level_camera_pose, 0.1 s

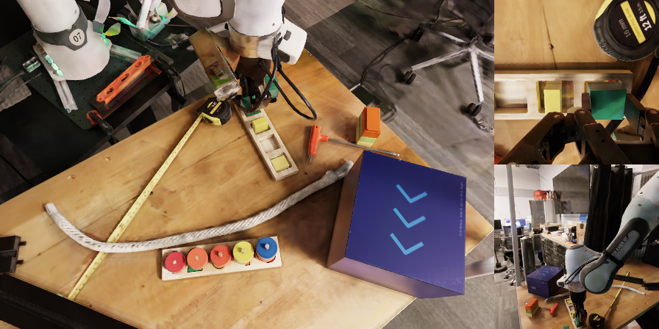R 5 564 441, -4 100 -1, -40 0 92, 33. Camera 602, 0 89 45, 100 0 0
R501641360496600499460500592033

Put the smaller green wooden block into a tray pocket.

R501641360495600499460499592000
